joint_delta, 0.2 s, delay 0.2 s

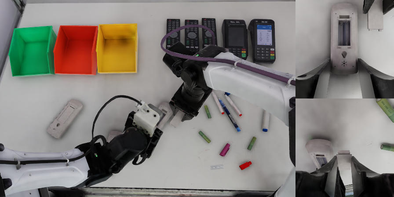R joints 39 109 76 -55 1 74, 254 -65 45, 6 1 -100, -58 -81 -5, 24. L joints -63 88 24 27 -23 -16, 203 32 21, 68 -47 -56, -57 -82 -1, 49. Camera 1 3 703, 42 4 -91, 2 -100 -4

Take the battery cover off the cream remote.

R493536487509485487496 L500500500500500500481
